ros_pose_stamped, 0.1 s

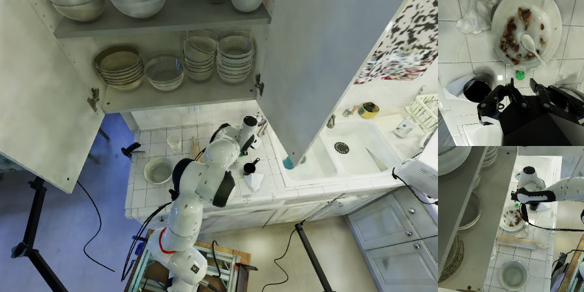R 654 -183 78, 12 4 -99, 95 29 13, 44. Camera -55 -175 1165, 55 11 -83, 20 -98 0
pose: {position: {x: 0.6540, y: -0.1832, z: 0.0778}, orientation: {x: 0.593, y: 0.803, z: 0.054, w: 0.036}}
gripper: {position: 0.0437}

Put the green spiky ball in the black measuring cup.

pose: {position: {x: 0.6574, y: -0.1809, z: 0.0726}, orientation: {x: 0.632, y: 0.772, z: 0.058, w: 0.039}}
gripper: {position: 0.0520}
